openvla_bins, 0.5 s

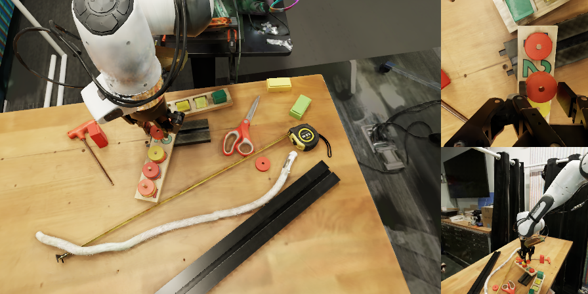R -142 -38 634, -3 36 93, 98 21 -4, 35. Camera 642, 1 -45 -89

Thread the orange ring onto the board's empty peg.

128 129 128 128 128 128 1
